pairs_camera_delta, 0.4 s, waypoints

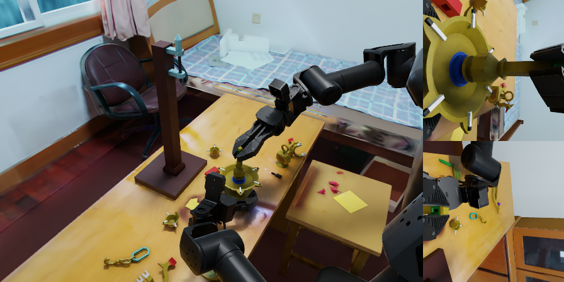R 79 40 893, -69 69 -22, -66 -46 60, 13. L 91 151 995, 45 -23 87, 88 27 -38, 91. Camera 760, 0 -79 -61

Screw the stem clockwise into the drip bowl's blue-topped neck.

R: position x=+3 y=+1 z=+0 rotation rx=+0.2 ry=+13.2 rz=+10.0 grip=-5 | L: position x=+0 y=+0 z=+0 grip=-41
